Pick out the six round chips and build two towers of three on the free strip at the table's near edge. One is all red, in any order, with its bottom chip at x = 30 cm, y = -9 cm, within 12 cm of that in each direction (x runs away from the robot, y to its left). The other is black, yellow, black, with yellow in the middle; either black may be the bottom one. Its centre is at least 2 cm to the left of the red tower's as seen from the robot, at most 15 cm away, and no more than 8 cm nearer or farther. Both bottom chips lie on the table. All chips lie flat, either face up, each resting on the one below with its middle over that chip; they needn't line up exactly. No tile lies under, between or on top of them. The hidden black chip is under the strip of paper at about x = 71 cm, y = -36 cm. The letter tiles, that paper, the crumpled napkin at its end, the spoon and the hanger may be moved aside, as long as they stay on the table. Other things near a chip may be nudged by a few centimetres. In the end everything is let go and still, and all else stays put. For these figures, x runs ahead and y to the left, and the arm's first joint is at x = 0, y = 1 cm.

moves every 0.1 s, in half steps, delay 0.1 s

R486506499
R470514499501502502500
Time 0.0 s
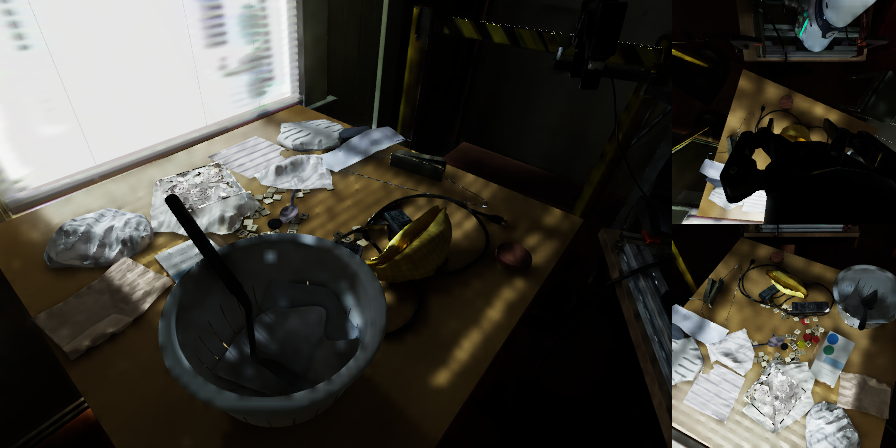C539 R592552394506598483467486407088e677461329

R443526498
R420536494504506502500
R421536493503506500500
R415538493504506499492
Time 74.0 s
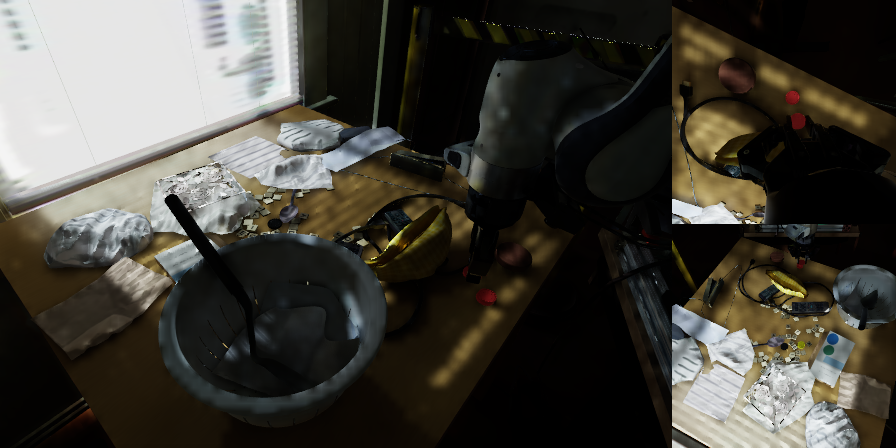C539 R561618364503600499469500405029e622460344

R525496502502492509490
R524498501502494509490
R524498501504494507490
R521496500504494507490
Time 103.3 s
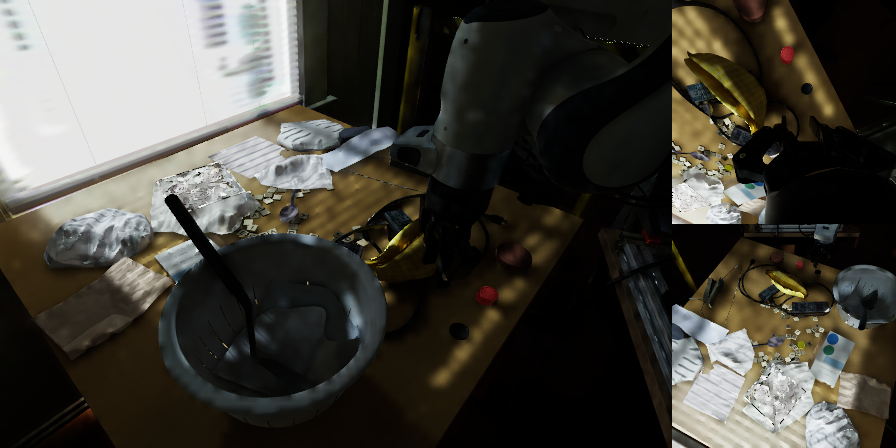C539 R539605353498600500522501402046e622459340

R429508536499492493500
R414512544499490493500
R429516536499492493500
R424518537499492493500
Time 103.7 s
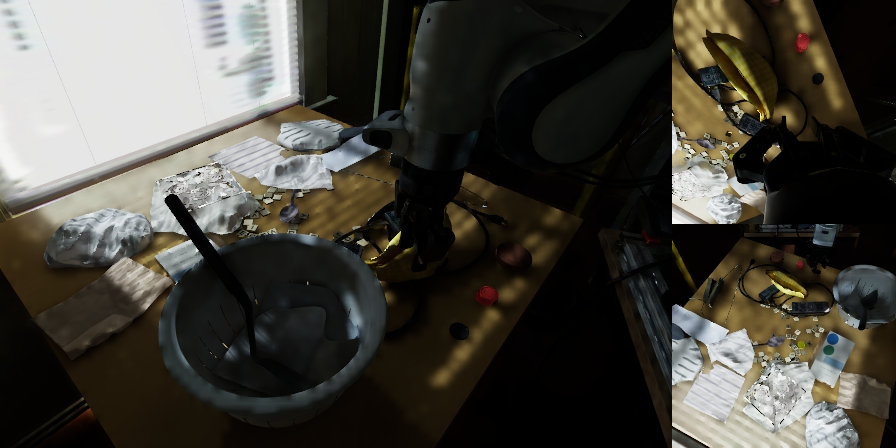C539 R531603358498600500527501404046e618461341

R420520539499492493500
R410518545499490493500
R427518535499494493500
R423520536499494493500
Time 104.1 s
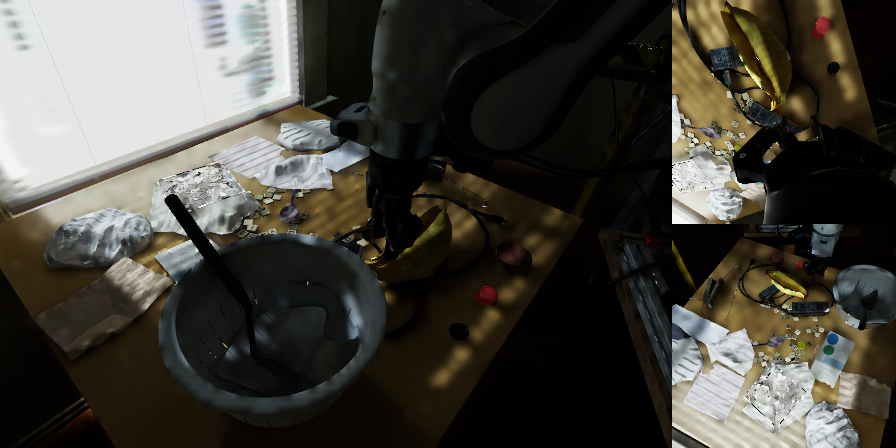C539 R521603364498600500531501405046e611464343

R419522537498492494500
R407520542498490494500
R426520533498492494500
R423522533498492494500
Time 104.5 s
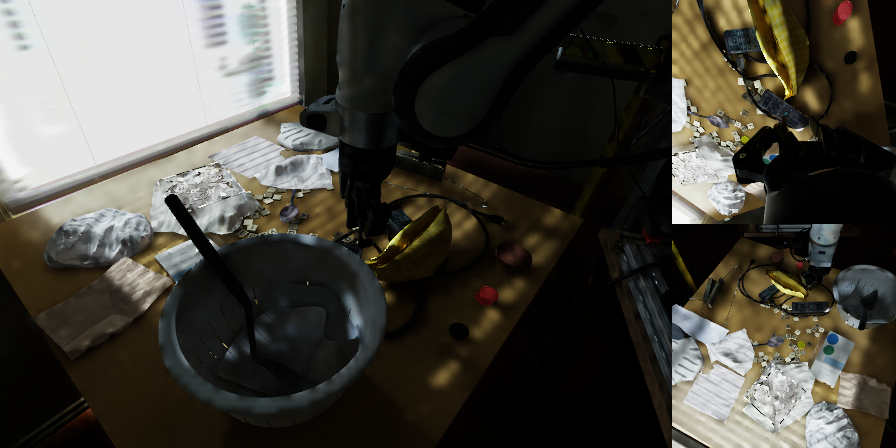C539 R511603370498600500535501406046e605468345

R418524533498492494500
R407524536498490494500
R424524527498494494500
R421530530498492494500
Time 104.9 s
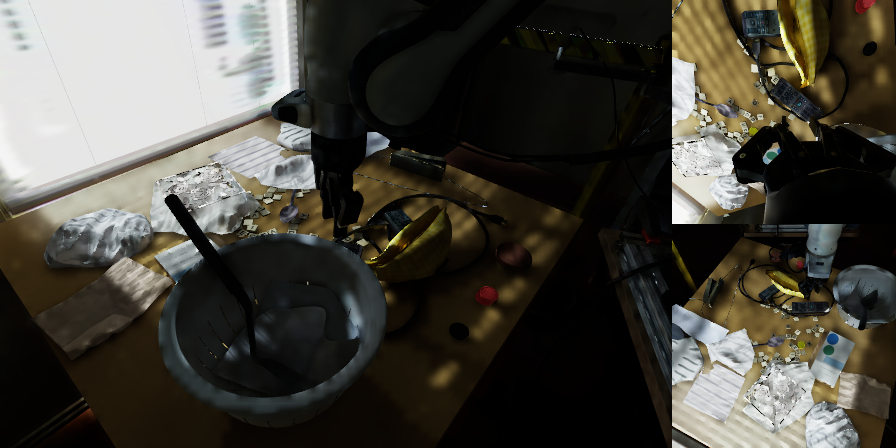C539 R501603376498600501539501408046e598473347

R416536531498490494500
R407538536498488494500
R425536526498492494500
R423546526498494494500
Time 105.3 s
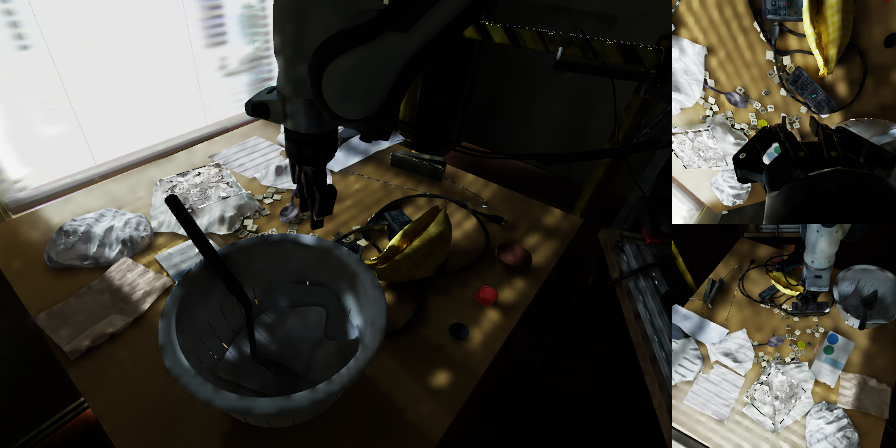C539 R492604382498600501543501410046e592479350

R419554529498496494500
R411560533496496495500
R428554524
R431562521497496497500
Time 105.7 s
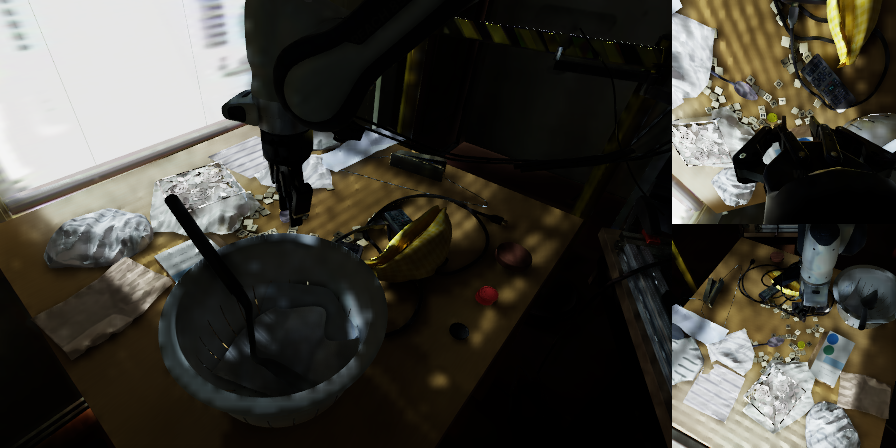C539 R483608387499600501545501411046e585488353

R439564517499496496500
R441562513499496496500
R445560512498496494500
R452554511
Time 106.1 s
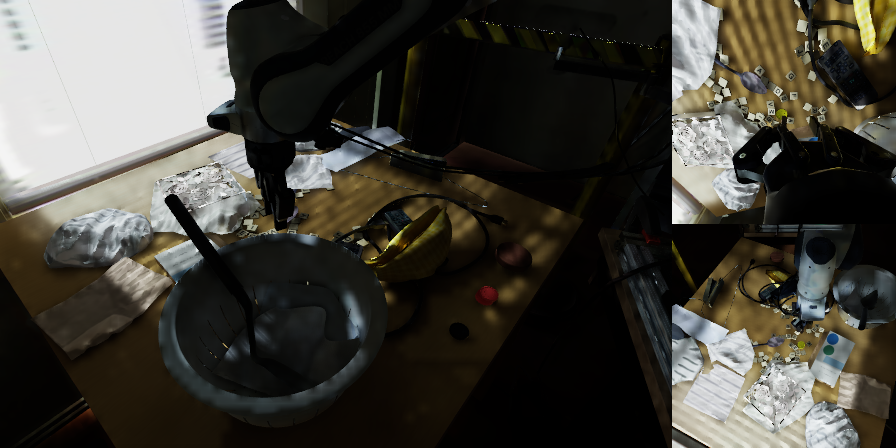C539 R476613390498600501547501412046e579497356

R463544505
R469540503
R473536499
R475536498
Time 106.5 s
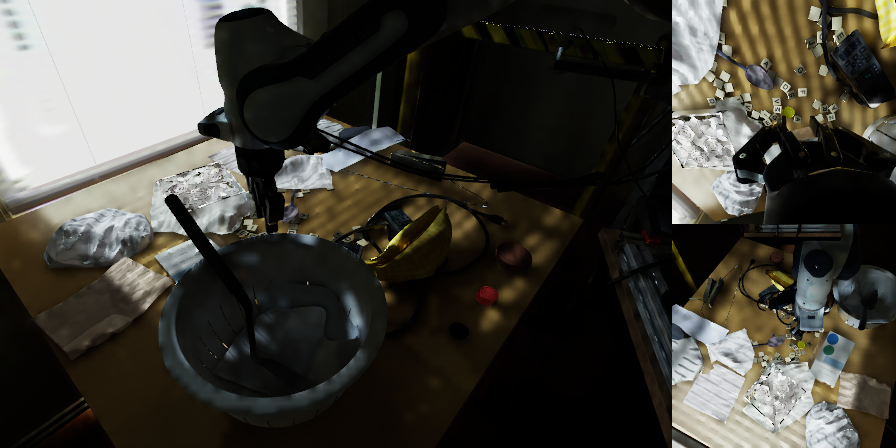C539 R471617393499600500548501412046e576504357

R476536499
R477538498497498497500
R477538498
R483534496
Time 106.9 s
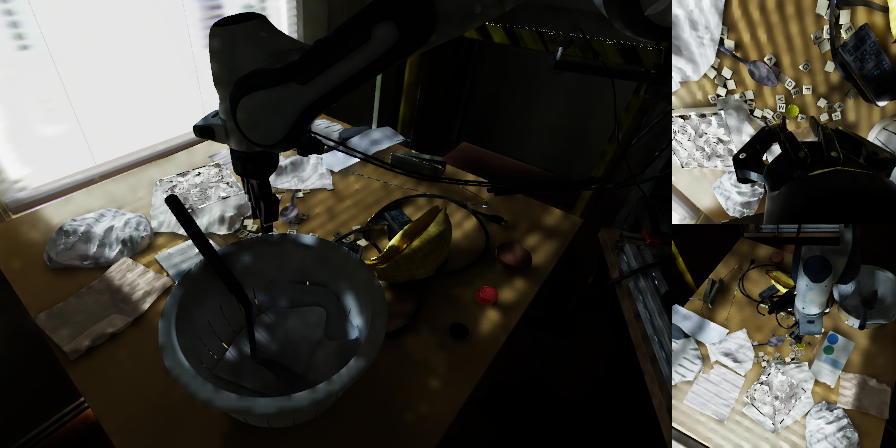C539 R469619394499600500548501412046e575508358

R486530493
R489526491
R493524488
R494522490
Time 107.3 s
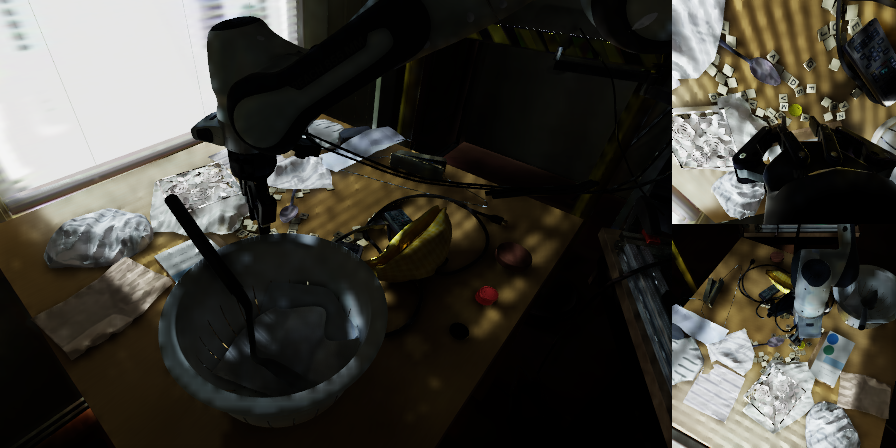C539 R468620395498600500549501413046e574510358

R495524488
R495520491
R493516495
R496506498
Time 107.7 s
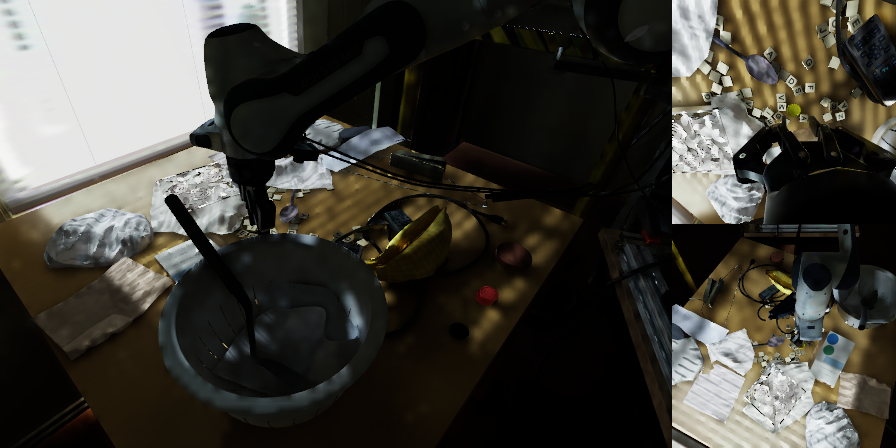C539 R468622393500600499549499413046e573512359

hold
R500494500
R500494500
R502496499
